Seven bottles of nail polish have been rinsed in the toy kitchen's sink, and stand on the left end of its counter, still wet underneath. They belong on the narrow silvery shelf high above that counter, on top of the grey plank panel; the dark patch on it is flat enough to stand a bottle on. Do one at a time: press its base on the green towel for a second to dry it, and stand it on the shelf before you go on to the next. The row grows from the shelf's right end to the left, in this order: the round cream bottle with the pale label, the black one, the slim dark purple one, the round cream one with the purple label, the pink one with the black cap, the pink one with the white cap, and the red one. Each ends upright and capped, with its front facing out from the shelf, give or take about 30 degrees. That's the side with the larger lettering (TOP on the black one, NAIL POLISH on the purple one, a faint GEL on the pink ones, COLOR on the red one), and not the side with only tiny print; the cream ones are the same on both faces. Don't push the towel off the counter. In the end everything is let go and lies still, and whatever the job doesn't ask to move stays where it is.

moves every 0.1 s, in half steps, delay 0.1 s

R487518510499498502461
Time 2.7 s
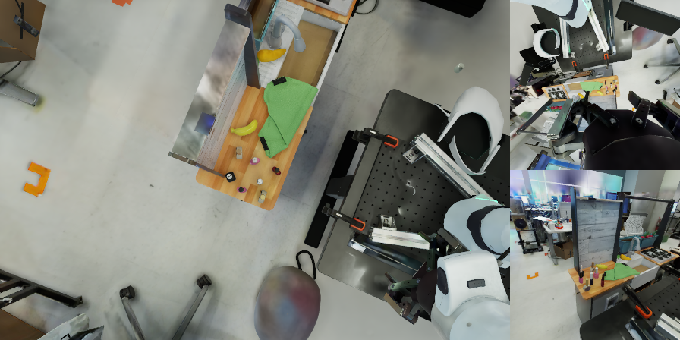C587 R566665219497597525442519421085e687604198

R476534519499494502461
R451568538498490503463
R431596556498484503474
R416618572496480505484
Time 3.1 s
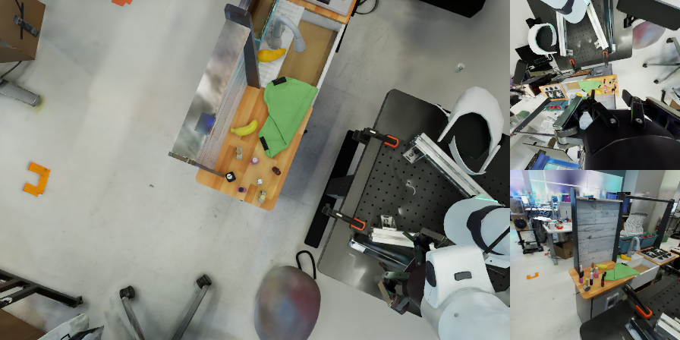C587 R561672222494597524444517419053e683601199

R408628583495478504494
R405632586495478504500
R404632585496476502500
R400634583496476502500
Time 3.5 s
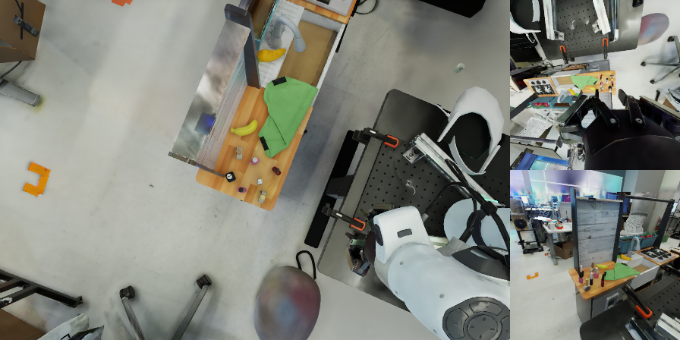C587 R548691233489597521452514413046e669595204

R399634581495476504500
R396636579495476504500
R393636579494476505500
R388636579494476505500
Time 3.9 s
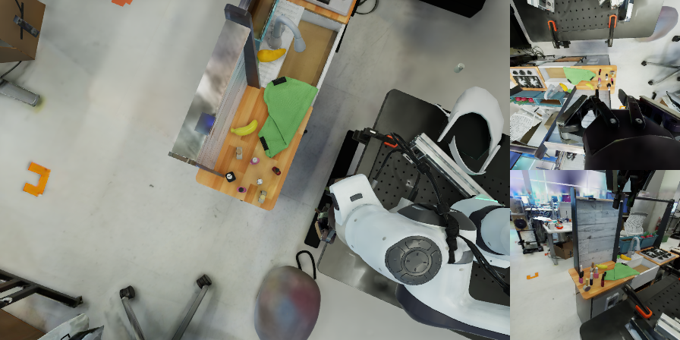C587 R535711245484597519462512408046e646590215

R383636579492476504500
R378638579491478506500
R376640579491480506500
R374642578490482507500
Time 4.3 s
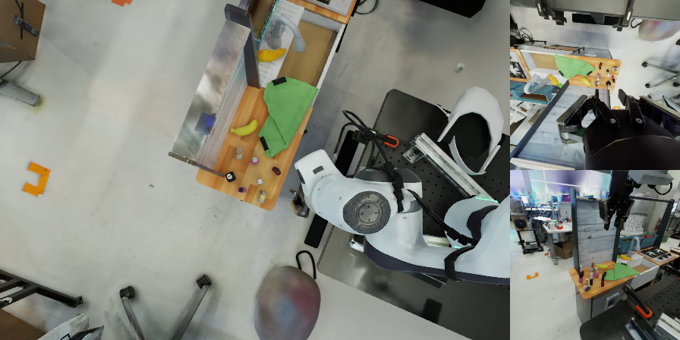C587 R522730256480597514474509404046e622595233

R373644579491482508500
R373644579494482508500
R374644581494480508500
R378648576496476509500
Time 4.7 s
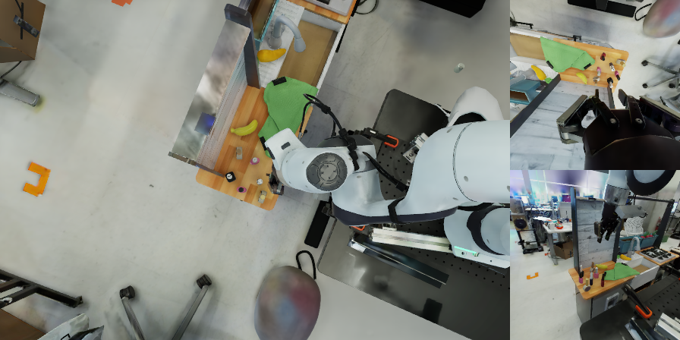C587 R507750266476597508481504402046e603609251

R382652571497474510500
R392648564497476510500
R404642558498478509500
R420622547498480509500
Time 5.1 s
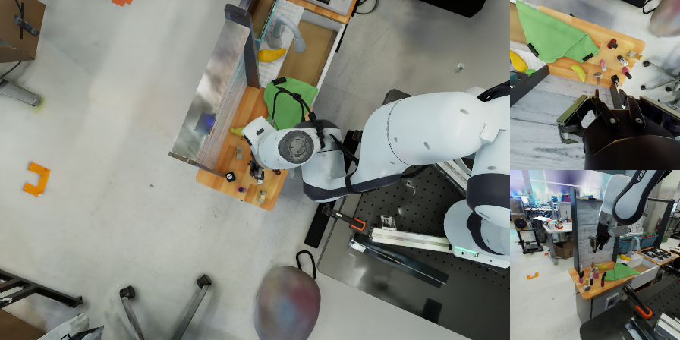C587 R494772274474596503492501400046e590629263

R431602538500484510500
R447574528500486510500
R460552520501490508500
R471526516500492507500
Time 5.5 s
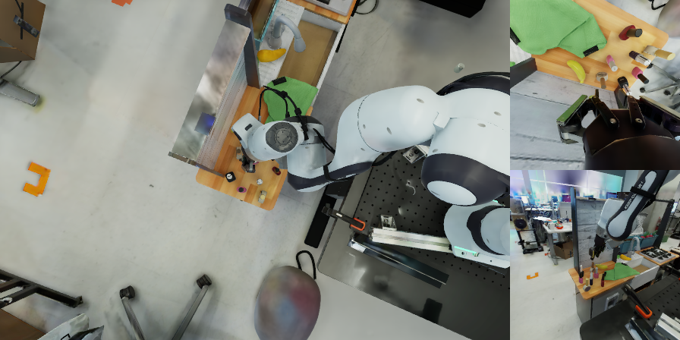C587 R489786277472596500498499400046e585644268

R476508512501494506500
R482496511501494506500
R486492509502496504500
R488492509502496504500
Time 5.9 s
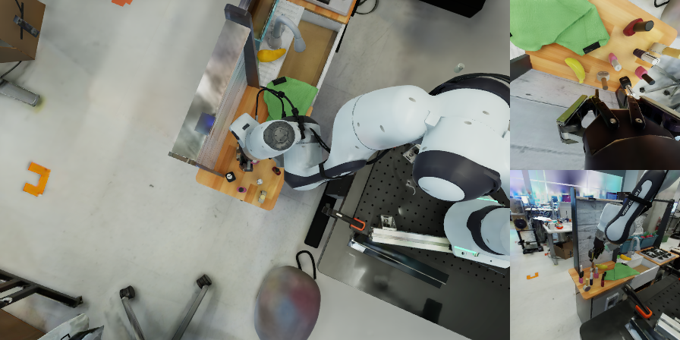C587 R487788278471596500498499400046e584647269

R491494508
R492496507
R496498505
hold
